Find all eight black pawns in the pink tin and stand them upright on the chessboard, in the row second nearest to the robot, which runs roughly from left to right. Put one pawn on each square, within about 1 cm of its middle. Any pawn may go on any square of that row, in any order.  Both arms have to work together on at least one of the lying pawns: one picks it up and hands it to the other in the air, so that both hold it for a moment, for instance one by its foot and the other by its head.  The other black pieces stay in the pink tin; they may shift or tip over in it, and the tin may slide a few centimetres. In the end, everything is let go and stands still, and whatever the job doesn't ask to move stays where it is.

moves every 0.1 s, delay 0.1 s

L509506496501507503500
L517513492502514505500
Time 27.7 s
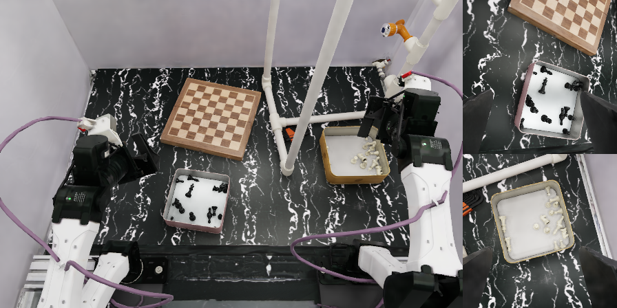C560 R598672372521558578597497476092 L444683355516556581593463507092

L522517490503520508500
L523515491505523509500
L522508494507525509500
L522506496508527509500
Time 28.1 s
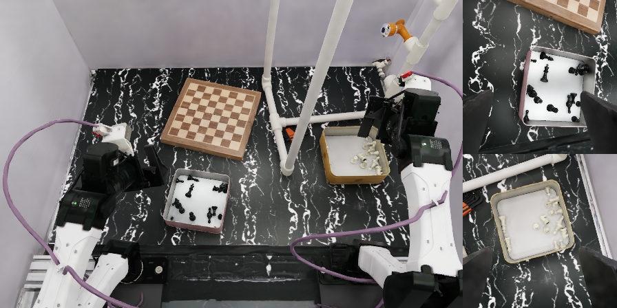C560 R598672372521558578597497476092 L449690351526559576595471490092

L521505496508527509500
L521504496509528508500
L522504495509529508500
L522504495509529508500
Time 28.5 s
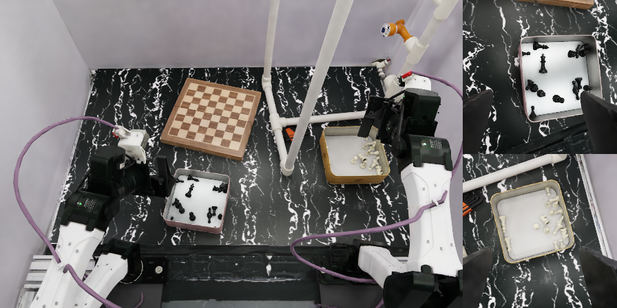C560 R598672372521558578597497476092 L454694349538560570592479468092

L523505494509530508500
L524506494508530508500
L524509494507529508500
L524509494506527507500
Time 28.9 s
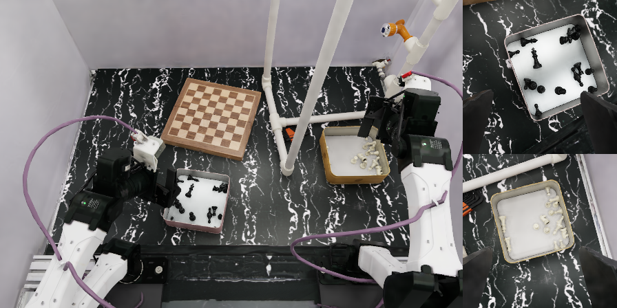C560 R598672372521558578597497476092 L458697346548561563584488447092

L520507496506522505500
L517504497506518503500
L515502498506514502500
L515502498505513501500
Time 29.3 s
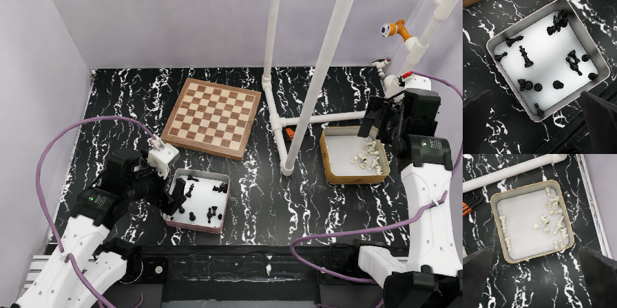C560 R598672372521558578597497476092 L463700344556563554572495431092

L514502498504511501500
L512503499504510501500
L512503499504510501500
L511502499504509501500
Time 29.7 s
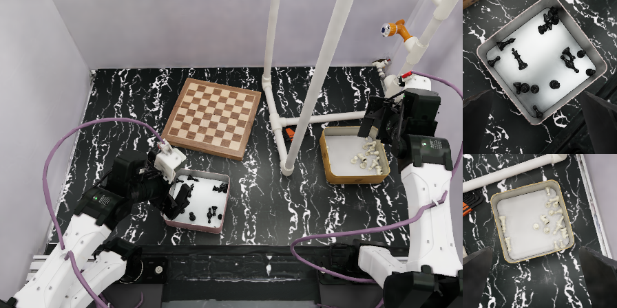C560 R598672372521558578597497476092 L466702343559564549566498425092

L509500501503507500500
L507498502503505499500
L505498503503503499500
L505497502503503498500
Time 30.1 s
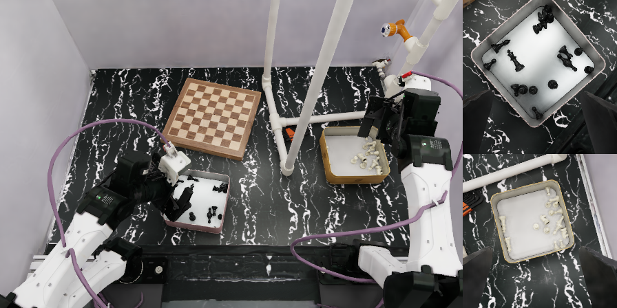C560 R598672372521558578597497476092 L467703342560565548563499422092

L504497502503502498500
L504497502502502498500
L504497501502502498500
L504497501502502498500
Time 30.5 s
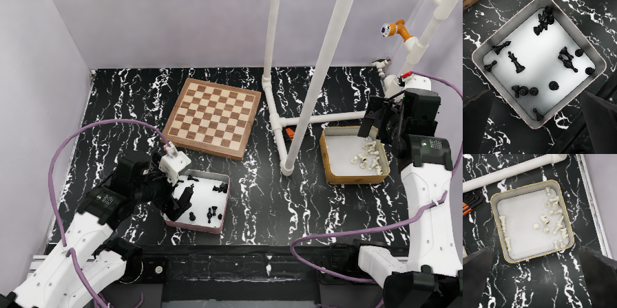C560 R598672372521558578597497476092 L467703343560564548563500422092

L503498500
L502499499
hold
hold
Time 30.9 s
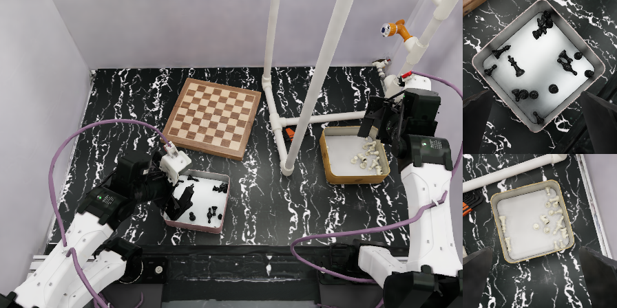C560 R598672372521558578597497476092 L468702343562562548562500421092

hold
hold
L508507497499508502460
L516513495499516503460
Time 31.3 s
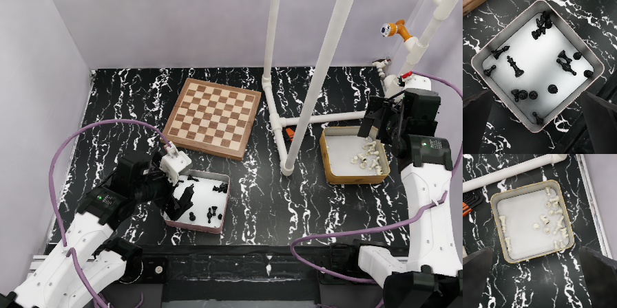C560 R598672372521558578597497476092 L468703343562562547561500421082

L521516494499523503460
L522518494499526504470
L520515495500527503475
L520511495501529502487
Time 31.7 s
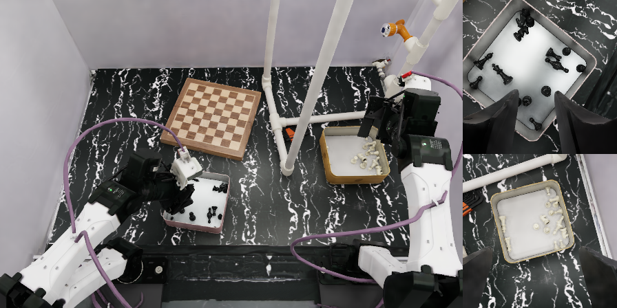C560 R598672372521558578597497476092 L474709341568567530541499409026

L519508495501529501500
L520505495502530501500
L521501496503529500500
L521498496503528499500
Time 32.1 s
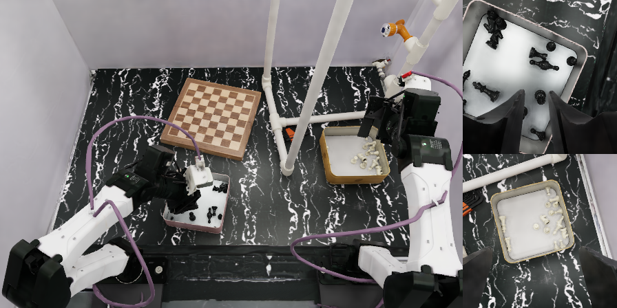C560 R598672372521558578597497476092 L478715339570570512519497402025

L516498496502522499500
L513498495501518499500
L511498495500514499500
L510498495499512500500
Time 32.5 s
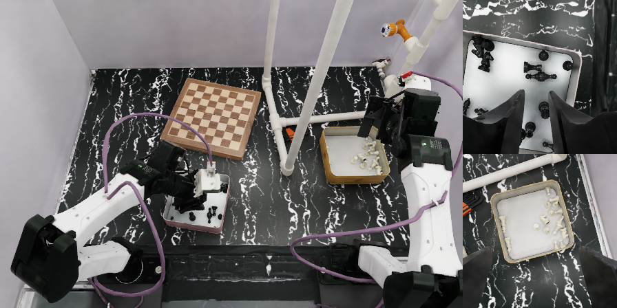C560 R598672372521558578597497476092 L483717339571570498497500400025

L509498495499510500500
L509498496499509500500
L509498495498509500500
L508497497498507500500
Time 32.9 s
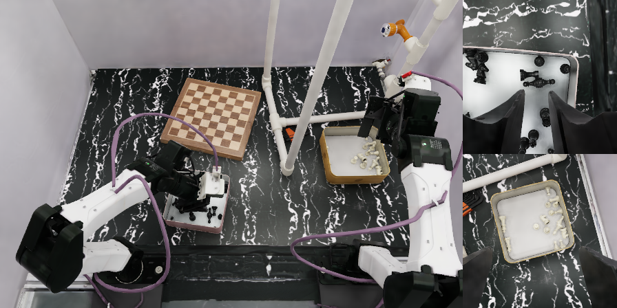C560 R598672372521558578597497476092 L486719338570571491488500401025

L505495498498505500500
L503493498498503499500
L502492498498502499500
L502492498497502499500
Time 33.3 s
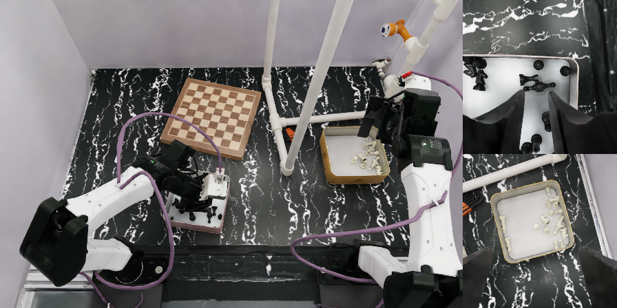C560 R598672372521558578597497476092 L487719338570571489484501401025

L501493498497501500500
L501494498
L499498497
L498500497
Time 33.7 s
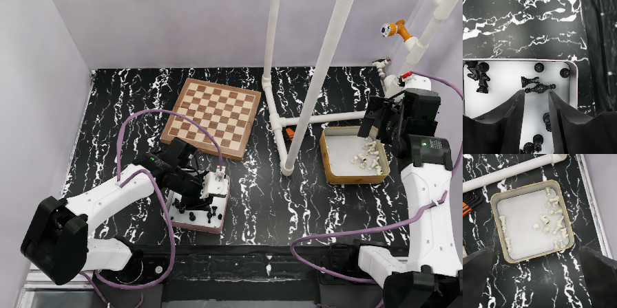C560 R598672372521558578597497476092 L487717338570570487483499401025

L499500498
hold
hold
hold
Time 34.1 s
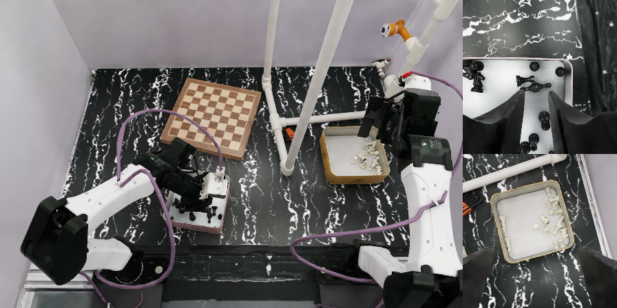C560 R598672372521558578597497476092 L487717337569571486483498401025

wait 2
L506512501
L511522501
L512524500
L509528498
L507525500
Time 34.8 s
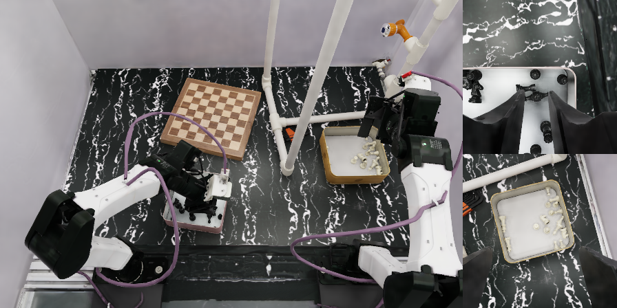C560 R598672372521558578597497476092 L490722336570570484481497402025

L507524502
L506524502
L503520502502498501500
L501518502502498501500
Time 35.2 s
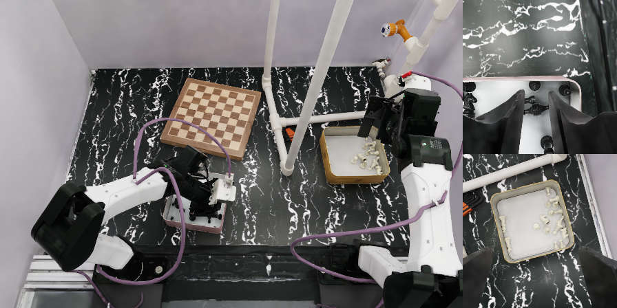C560 R598672372521558578597497476092 L493726336570569484481497402025

L500517502502498502500
L500517501502498502500
L500518499501498503500
L499518499501497503500
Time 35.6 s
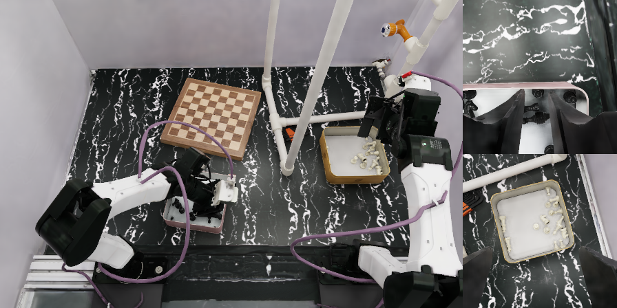C560 R598672372521558578597497476092 L495728336571569484480498402025

L498515500501497503500
L496513500501497503500
L495511500502497503500
L495510500502498503500
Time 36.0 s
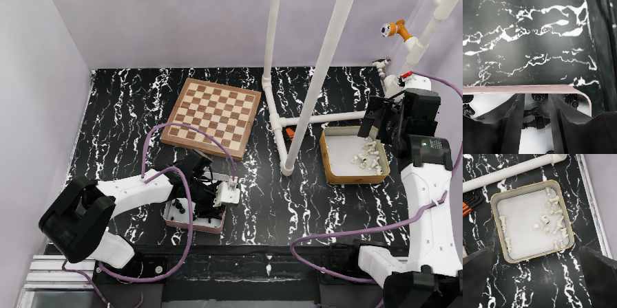C560 R598672372521558578597497476092 L495730336571569485481498402025

L495510499501498503500
L495508500501498502500
L497505500
L498503500
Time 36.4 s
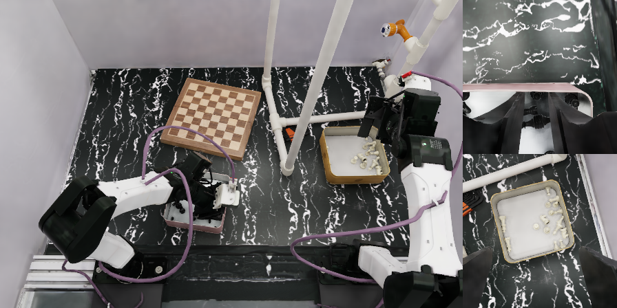C560 R598672372521558578597497476092 L494732336570570486482498402025

hold
hold
hold
hold
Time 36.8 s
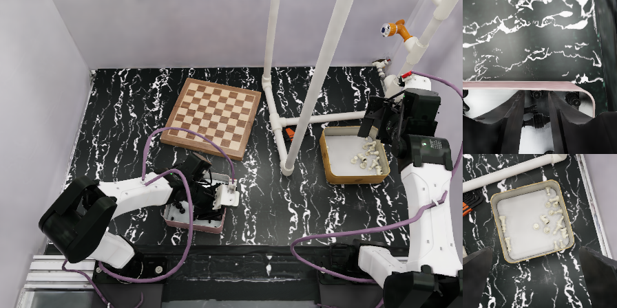C560 R598672372521558578597497476092 L494733336570571487483499401025

L500499500500500500475
L500499500500500500475
L500499500500500500485
L500499499500500500494
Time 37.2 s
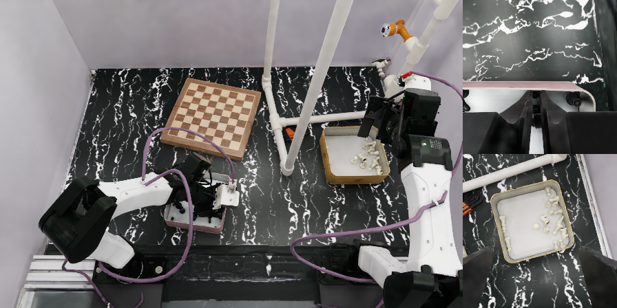C560 R598672372521558578597497476092 L494733336570570487483499401008

L500500499499500500494
L500499499500500500494
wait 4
L497487502
L494475504
L489456510500499500494
L487441518501498499494
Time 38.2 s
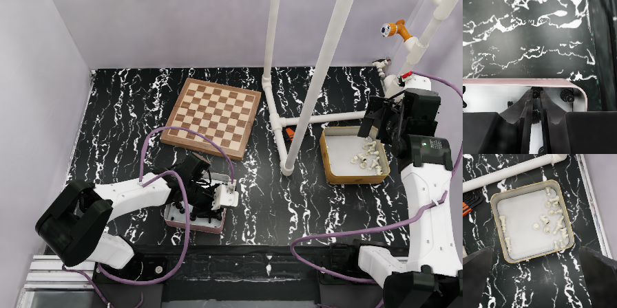C560 R598672372521558578597497476092 L493728336569571487484498401008

L483447527500494499494
L478461528498493500494
L476476527495491501494
L483486518495495501494
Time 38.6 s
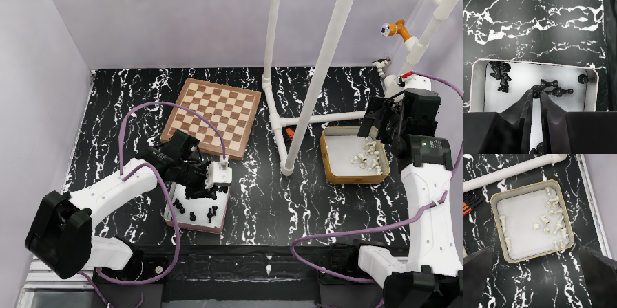C560 R598672372521558578597497476092 L487713347571571497494502400008

L486490523496493500494
L487493528497492499494
L483492539498488498494
L489492532499491498494
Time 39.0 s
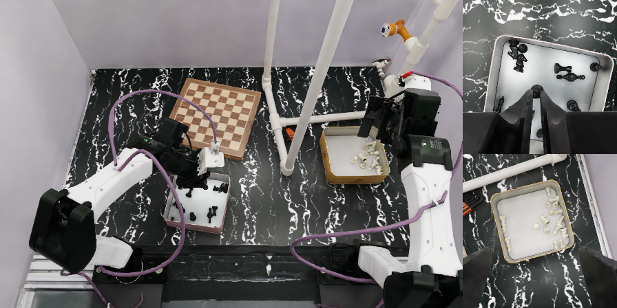C560 R598672372521558578597497476092 L482712355569572503505499400008

L489493533500489497494
L489494536500487498494
L487495540500485498494
L485494548501482498494
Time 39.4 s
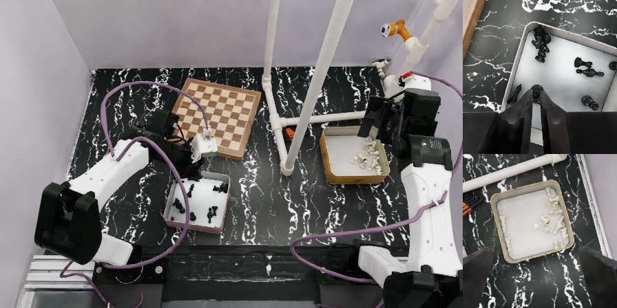C560 R598672372521558578597497476092 L478711363569572510517497402008

L484494551502479498494
L486494546503481499494
L484494550503480499494
L483494552503479499494
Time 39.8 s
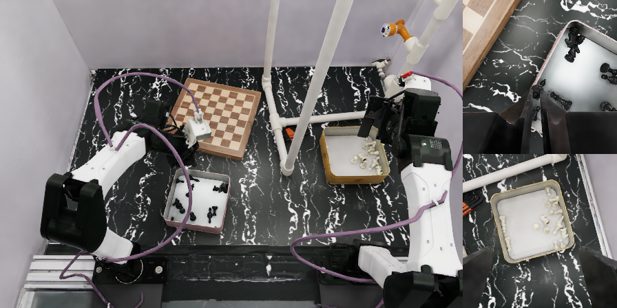C560 R598672372521558578597497476092 L474711372566572521534496406008

L484494548503481499494
L482494550504480500494
L481494552504479500494
L482493551504480500494
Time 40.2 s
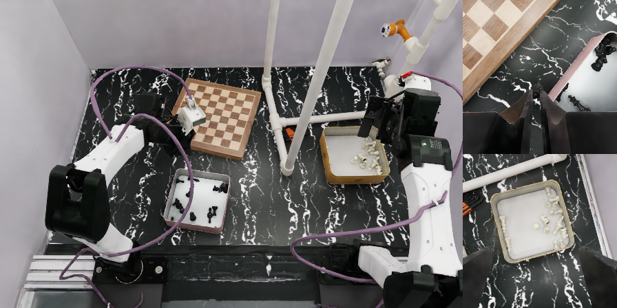C560 R598672372521558578597497476092 L470711383562572532550496413008

L479494554504480500494
L477494555504480500494
L476494557504480500494
L475496559504480500494
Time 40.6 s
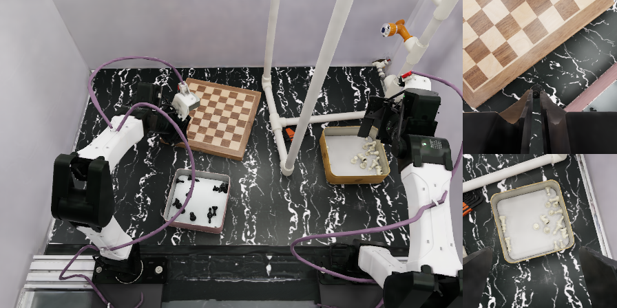C560 R598672372521558578597497476092 L465711395554572542564496424008

L475499558504481500494
L475501558504482500494
L479500547504486501494
L482506539504489501494
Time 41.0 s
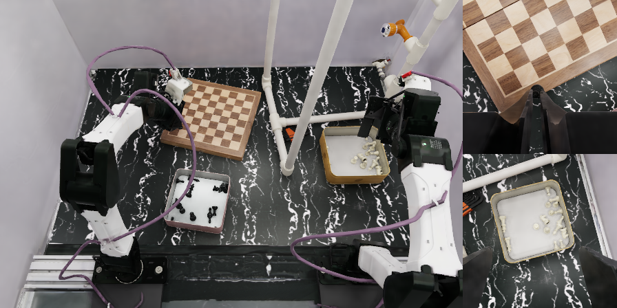C560 R598672372521558578597497476092 L459713408547573550576496435008

L485510532505491501494
L486513530505492500494
L486514530505492500494
L487510526505494500494
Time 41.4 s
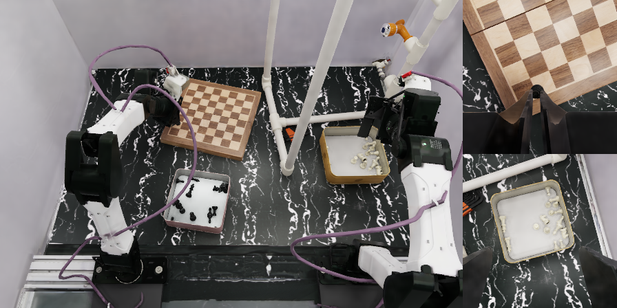C560 R598672372521558578597497476092 L457717413544573552579496439008

L490509521505495500494
L492507517505497501494
L492508515504497501494
L492513512503497501494
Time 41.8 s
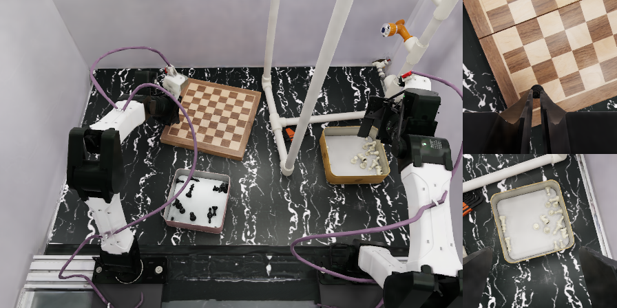C560 R598672372521558578597497476092 L457719416543572555581498441008

L492517509502498501494
L493518508
L493516508
L493511509
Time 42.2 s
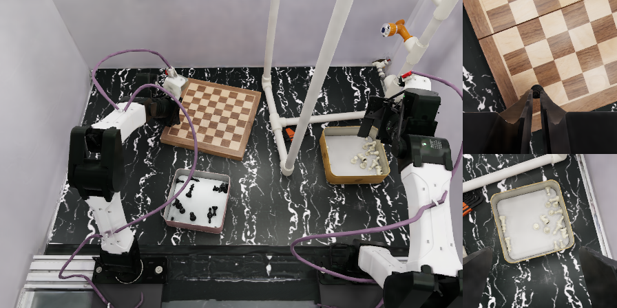C560 R598672372521558578597497476092 L457721416542572555581498441008

L493508509
L493507508
L492507508
L493508507
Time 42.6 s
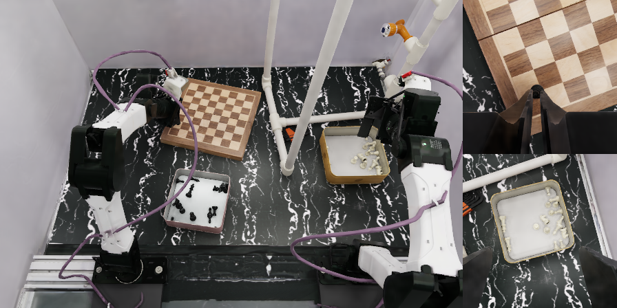C560 R598672372521558578597497476092 L457722417542571556581498441008

L493507506
L495505504
L497501502
hold
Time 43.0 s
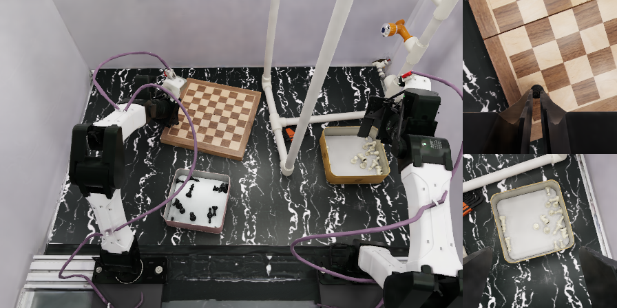C560 R598672372521558578597497476092 L455724418541571557582499442008

hold
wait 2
L500503500
L499505501
L499508502
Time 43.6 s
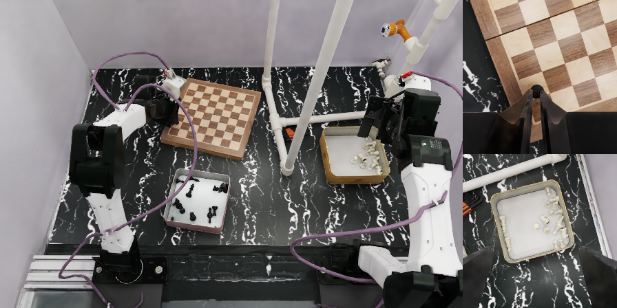C560 R598672372521558578597497476092 L455724418541571557582499442008

L499510503
L499510503
L500506502
L500503501
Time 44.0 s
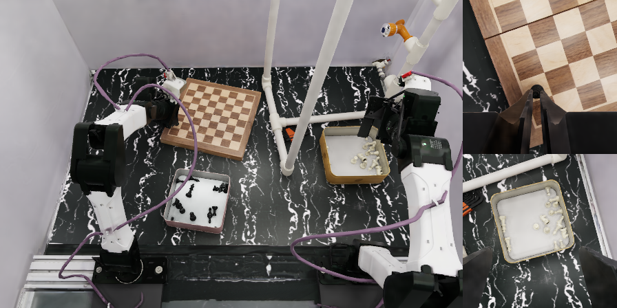C560 R598672372521558578597497476092 L455727419541571557582499443008

hold
hold
hold
hold
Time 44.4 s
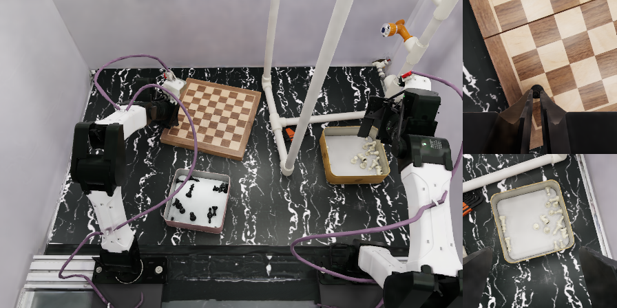C560 R598672372521558578597497476092 L455727419541571557582499443008

L501500501500500500518
L500500501500500500518
L501500500500500500516
hold
hold
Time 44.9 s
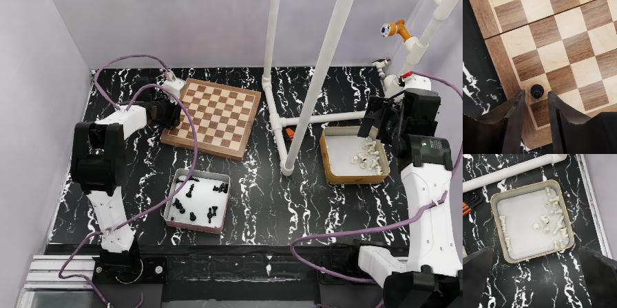C560 R598672372521558578597497476092 L455727419541571557582499443024

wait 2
L500488500
L500475500
L504463488499505503500
L507450478499510507500
L511452465499515510500
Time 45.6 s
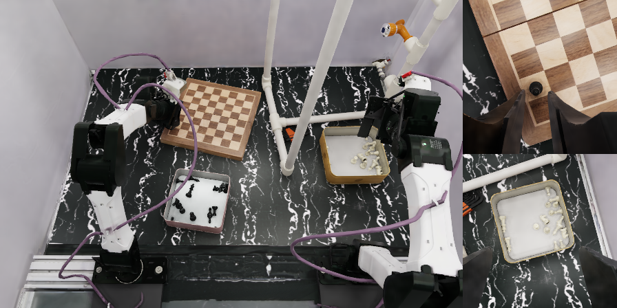C560 R598672372521558578597497476092 L454726418540573555581499442024

L514457456500519513500
L513470463500516511500
L511484460497517513500
L507496456495518514500
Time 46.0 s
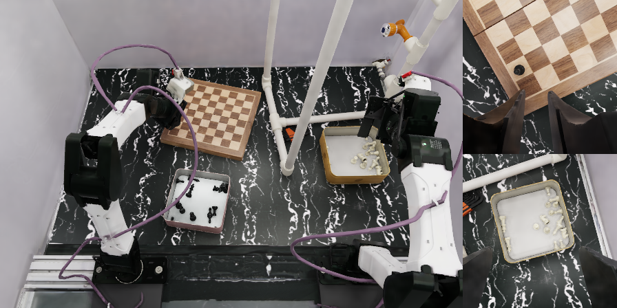C560 R598672372521558578597497476092 L458714409541576550570508429024

L507502451493520517500
L509499449494522518500
L509495452495523518500
L507495453495523518500
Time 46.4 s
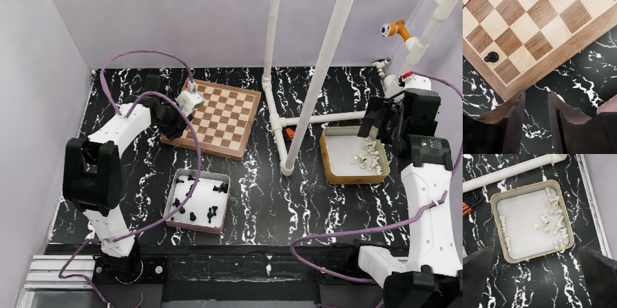C560 R598672372521558578597497476092 L461716397538585538553513416024

L504497453495523518500
L503499452494523518500
L504500449494523519500
L504500448494523519500
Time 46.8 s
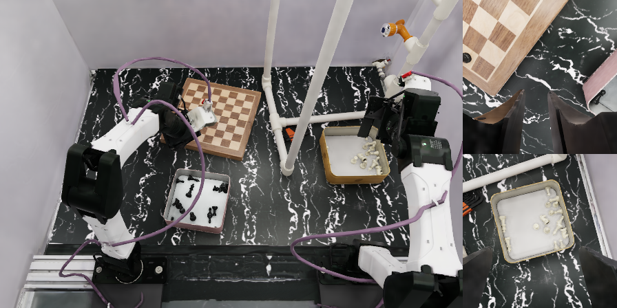C560 R598672372521558578597497476092 L464717387531591527531517406024

L504500448495521517500
L501499452495517515500
L498498458496514513500
L497497467497510511500
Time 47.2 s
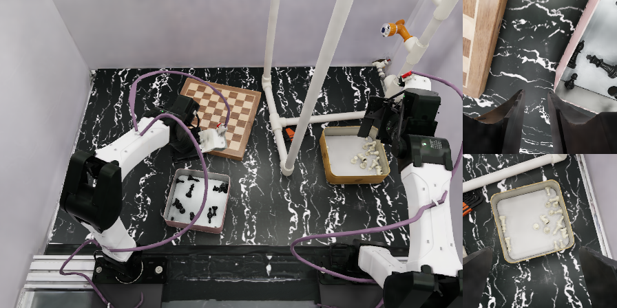C560 R598672372521558578597497476092 L468718375523596519510517402024

L497497471497508509500
L496497474498506507500
L496496476498505506500
L496496477498505505500
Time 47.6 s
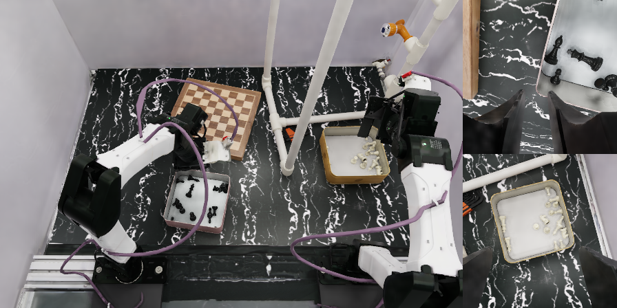C560 R598672372521558578597497476092 L468719369518597516502516401024

L497495480498504505500
L497496480497504505500
L496496479497504505500
L495496481497503505500
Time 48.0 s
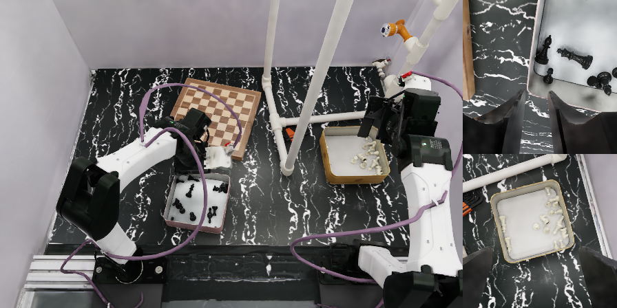C560 R598672372521558578597497476092 L469720367516597515498516401024

L494496483498502504500
L494495487498501503500
L494494488498501502500
L495494489
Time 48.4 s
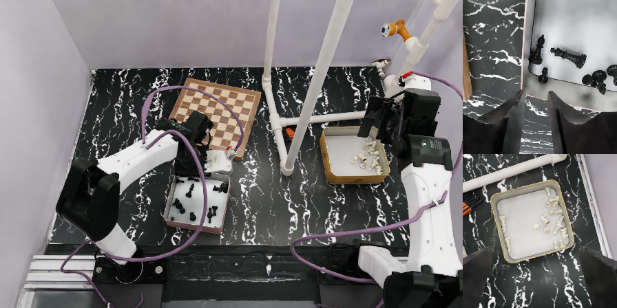C560 R598672372521558578597497476092 L469720365515598515497515401024

L495494489
L495495490
L497497492
L498500495
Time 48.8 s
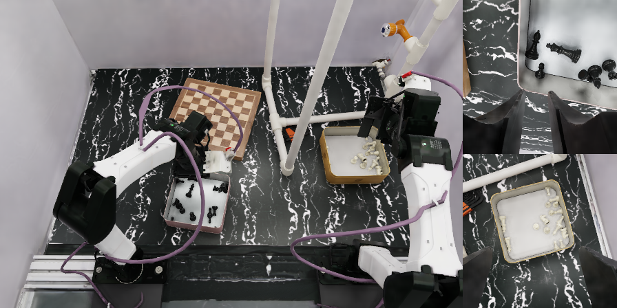C560 R598672372521558578597497476092 L468718363514598514496515401024

L499502498
hold
hold
hold
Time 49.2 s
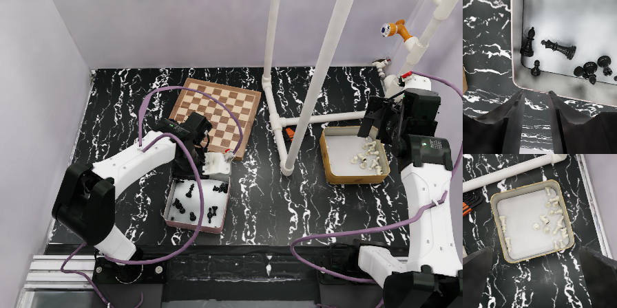C560 R598672372521558578597497476092 L468718362513598513495514401024

hold
L499511503500499500500
L498521504
L497531506501497500500
L498533510501497500500
L498528513502496499500
